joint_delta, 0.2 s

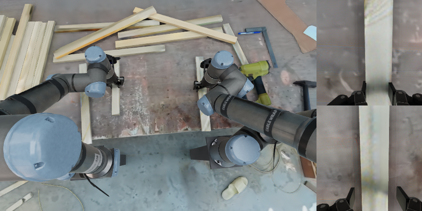R joints -58 -85 -144 -41 90 36, 340 -297 29, 0 0 -100, -7 -100 0, 72. L joints -93 -96 -132 -43 90 -3, 403 203 35, 0 0 -100, 0 -100 0, 38. Camera -3 -24 895, 30 -1 -95, -8 -100 -1

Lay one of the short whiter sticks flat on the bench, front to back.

R500476490535500500499 L499486493520500499462
